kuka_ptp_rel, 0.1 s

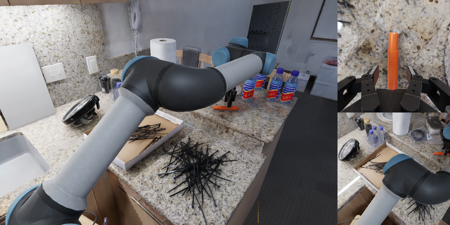R joints -186 -35 36 -92 -90 -131, 852 49 164, 0 0 -100, 82 57 0, 50. Camera -13 -236 619, 68 52 -51, 60 -80 0

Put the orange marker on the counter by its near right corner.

PTP_REL {A1 0.01, A2 0.11, A3 0.69, A4 -0.78, A5 0.00, A6 0.01}
GRIP(49.7)
